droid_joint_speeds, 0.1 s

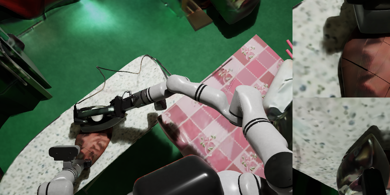R joints 46 107 -126 -48 -69 -39 -81, 412 54 120, 22 77 -59, -96 28 0, 26. L joints 1 -107 109 96 152 66 -176, 291 236 18, 31 -14 -94, -40 -91 0, 25. Camera 119 26 1038, 29 -13 -95, -41 -91 0

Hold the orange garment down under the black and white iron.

[0.04, 0.02, 0.08, 0.18, 0.06, -0.09, -0.13, 1.00, 0.00, 0.00, 0.00, 0.00, 0.00, 0.00, 0.00, 0.60]
